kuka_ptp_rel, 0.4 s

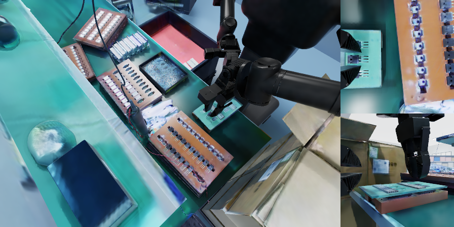R joints 40 -34 30 -131 -88 5 14, 229 20 76, 66 75 0, 0 0 -100, 9. L joints 80 146 69 -112 160 12 69, 414 52 65, 20 -2 -98, -8 -100 0, 22. Camera 780 220 757, -30 -35 -89, -75 66 -1

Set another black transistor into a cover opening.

R: GRIP(10.4)
L: PTP_REL {A1 -1.62, A2 3.03, A3 1.10, A4 11.33, A5 2.82, A6 6.82, A7 -0.80}
L: GRIP(21.2)
